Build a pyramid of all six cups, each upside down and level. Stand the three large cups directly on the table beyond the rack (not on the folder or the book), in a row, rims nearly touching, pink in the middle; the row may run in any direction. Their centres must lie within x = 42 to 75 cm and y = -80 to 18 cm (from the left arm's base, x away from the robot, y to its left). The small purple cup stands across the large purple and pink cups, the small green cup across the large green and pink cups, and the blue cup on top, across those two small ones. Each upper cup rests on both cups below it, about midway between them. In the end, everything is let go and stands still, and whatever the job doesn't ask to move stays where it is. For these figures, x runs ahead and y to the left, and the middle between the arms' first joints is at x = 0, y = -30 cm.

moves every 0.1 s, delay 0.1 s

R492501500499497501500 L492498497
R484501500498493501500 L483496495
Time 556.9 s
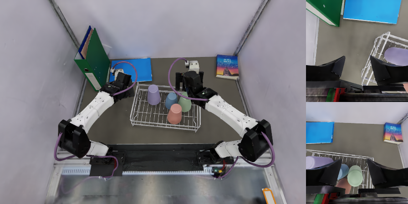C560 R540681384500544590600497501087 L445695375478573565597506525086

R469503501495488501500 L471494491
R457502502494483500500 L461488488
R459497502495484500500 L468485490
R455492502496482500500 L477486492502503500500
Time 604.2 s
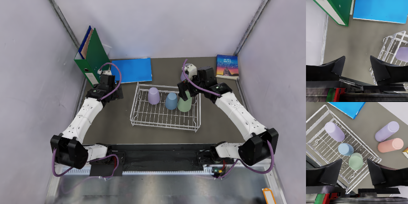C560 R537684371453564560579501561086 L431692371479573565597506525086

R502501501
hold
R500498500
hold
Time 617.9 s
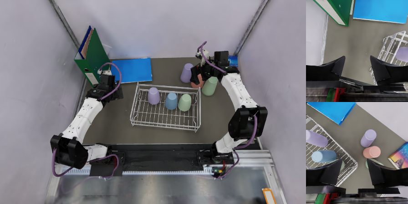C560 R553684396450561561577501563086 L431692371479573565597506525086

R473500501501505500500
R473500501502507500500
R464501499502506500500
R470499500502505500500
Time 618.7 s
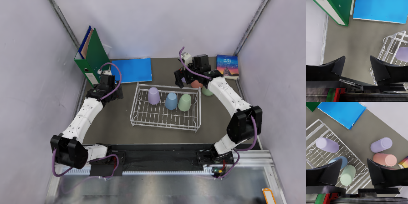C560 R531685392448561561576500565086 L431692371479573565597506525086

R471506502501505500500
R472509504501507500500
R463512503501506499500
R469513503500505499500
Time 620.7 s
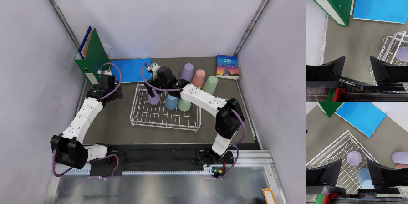C560 R493691382447560560575500566086 L431692371479573565597506525086

R489497511502505501500
R493498511503505500500
R494498511503505500500
R494499511502505500500
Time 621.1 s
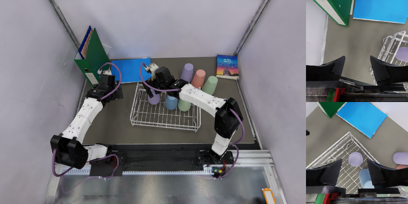C560 R491691382447559560575500566086 L431692371479573565597506525086

R494499511502504500500
R495499510502504500500
R497499506502503500500
R499498503
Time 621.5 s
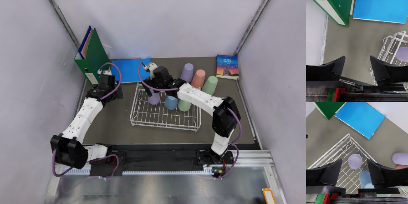C560 R490691384449559563577499564086 L431692371479573565597506525086

R499497502
R500498501
hold
hold
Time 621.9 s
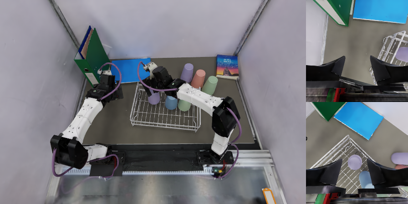C560 R489690385450558564578498563086 L431692371479573565597506525086

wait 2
R500508500
R500515500
R500524499
R502533498
R503537497497499498500
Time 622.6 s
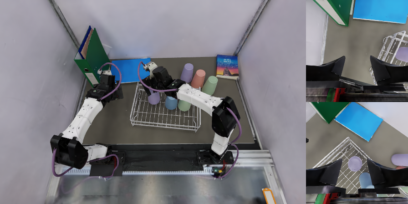C560 R489691385449555565578499563086 L431692371479573565597506525086

R503533497497499498500
R502527498
R503524498
R503523498
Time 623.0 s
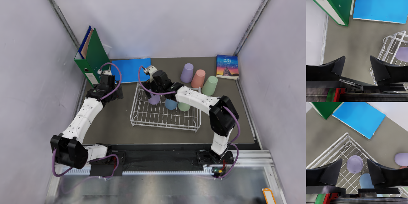C560 R489697385449556565578499563086 L431692371479573565597506525086

R503522497
R504522496
R504522496
R505523496497499498500
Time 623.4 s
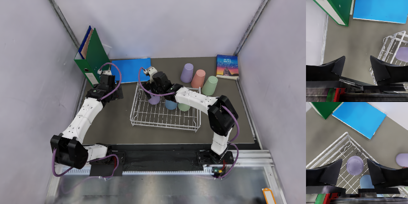C560 R488700385449556565578499563086 L431692371479573565597506525086

R505522496497499498500
R505520496497499498500
R505517496497499498500
R505515496497499498500
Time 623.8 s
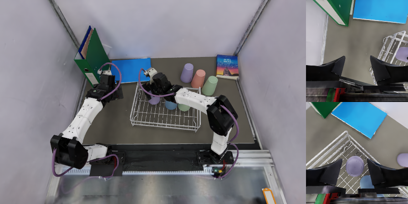C560 R488701386449556565578499563086 L431692371479573565597506525086

R505516496497499498500
R506516495497499498500
R505515496497499498500
R504509497
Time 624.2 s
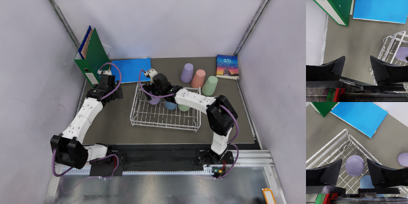C560 R489704385449557565578499563086 L431692371479573565597506525086

R501503499
hold
hold
hold
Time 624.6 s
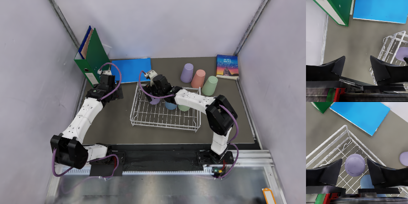C560 R489705384449558563577499563086 L431692371479573565597506525086

hold
hold
R501499501501500500460
R501499501501501500460
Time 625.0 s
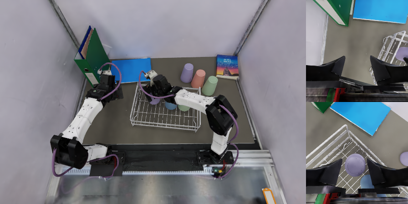C560 R489706384449558563577499563081 L431692371479573565597506525086

R500499501501500500466
R500499500500500500475
R500498500500500500475
R500498500500500500475
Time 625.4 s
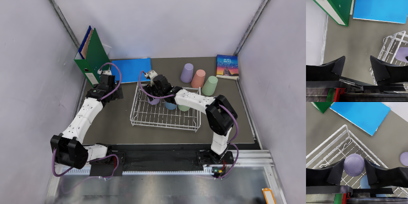C560 R489706384449558563577499563067 L431692371479573565597506525086

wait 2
R500491500
R500484500
R500466500
R500448500
R506428505
R512416508502501502490
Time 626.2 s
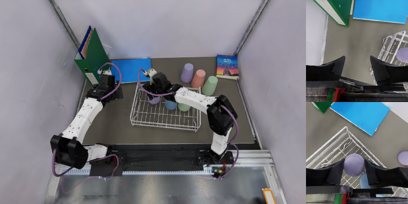C560 R489700384450560562577499563067 L431692371479573565597506525086

R529420514
R543426518501501500490
R548443517
R546457514
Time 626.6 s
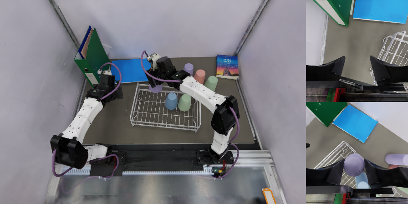C560 R496680393451557566580500560067 L431692371479573565597506525086

R539466510499497499490
R525472503500496499490
R523472505501496500490
R525475509501496500490
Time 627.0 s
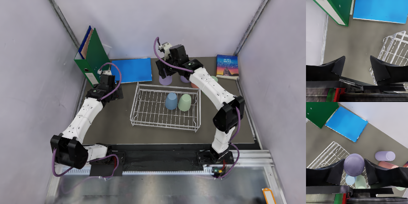C560 R509672399453559566581499558067 L431692371479573565597506525086

R531476514501497501490
R526480514
R526488515
R524494515499496499490
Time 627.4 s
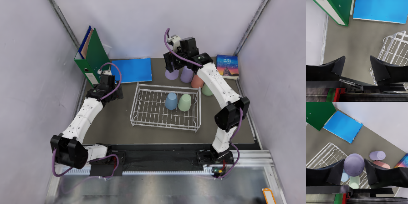C560 R520666404454557568582499557067 L431692371479573565597506525086

R527493518499496500490
R522492515500496500490
R525493515500497500490
R524494515500496500490
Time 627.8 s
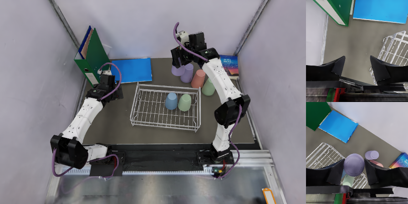C560 R529665410454558567583500556067 L431692371479573565597506525086

R527494518500495500490
R520495514500495501490
R525499514500496500490
R524501514499496501490
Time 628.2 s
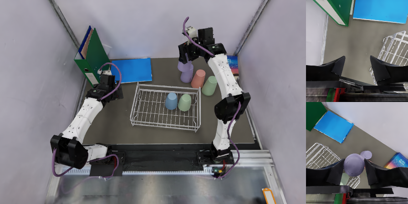C560 R539665417455558568583499556067 L431692371479573565597506525086

R527501518500496501490
R519500514500496501490
R523506513500496500490
R521509513500496501490
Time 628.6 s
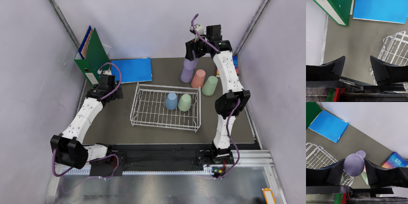C560 R549666423455558568583500555067 L431692371479573565597506525086

R522509515501496501490
R514506512501496501490
R511508510501496501490
R506507507502496501490
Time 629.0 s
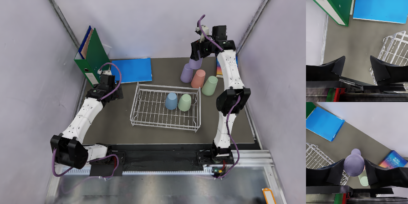C560 R557672427456560567584501555067 L431692371479573565597506525086

R504507506503496501490
R501508506502496501490
R499508504502496501490
R499503504504497502490
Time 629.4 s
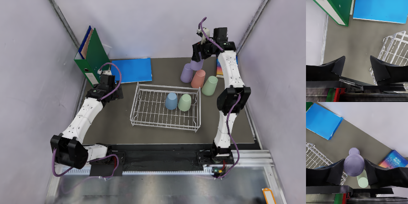C560 R559675428455560566583501556067 L431692371479573565597506525086

R498506503503497502490
R497503501503497502490
R497493501505497501490
R497489502506497501490
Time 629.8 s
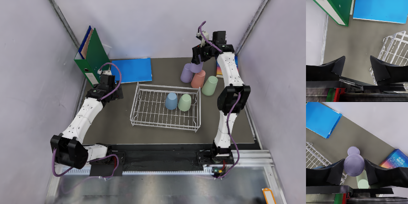C560 R560682429455562564583503556067 L431692371479573565597506525086

R497488500506497501490
R497485499506497501490
R497483498506497502490
R497479498506497502490
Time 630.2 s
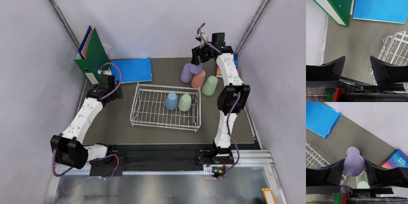C560 R560685429455562564583502556067 L431692371479573565597506525086

R497478498506497502490
R496478497505497501490
R496479497505498501490
R497482498504498501490
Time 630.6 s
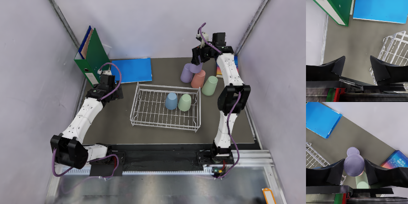C560 R560683429453560565582502557067 L431692371479573565597506525086

R498488499503499501490
R499495501
R500501502
R500502502
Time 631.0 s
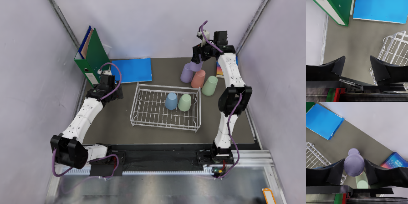C560 R559679429452557566581501558067 L431692371479573565597506525086

R500502502
R501502502
R501502502
R500502502
R500502502
R500502502
R500503501
R500504501
R500504501
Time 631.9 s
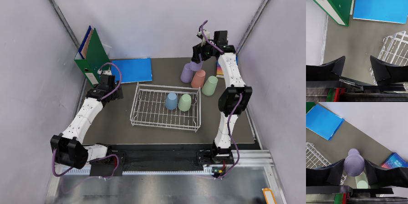C560 R559678429452557567581500558067 L431692371479573565597506525086

R500504500
R500504500
R500504500
R501504500
R501504500
R501508500
R501512500
R501515499
R501517497
R501513497
R501507497
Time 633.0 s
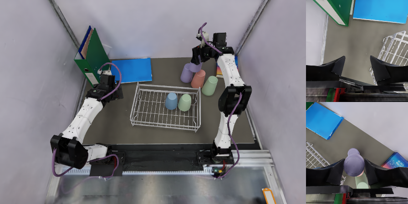C560 R559682429452558566581501558067 L431692371479573565597506525086

R501503497
R501502497
R501500496
R501499496
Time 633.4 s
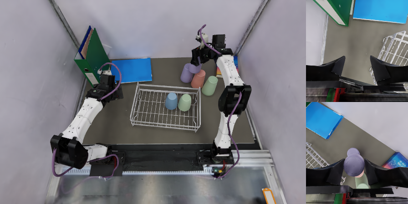C560 R559685430452558566581501558067 L431692371479573565597506525086

R501499495500500499521
R501498495500500499521
R501497495500500499519
R501497495
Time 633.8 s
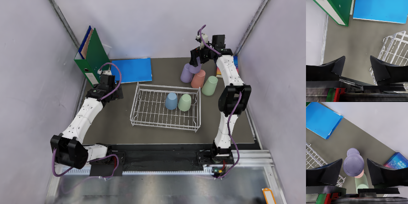C560 R559685430452558566581501558085 L431692371479573565597506525086

R501497495
R501497495
R501496496
R505490492
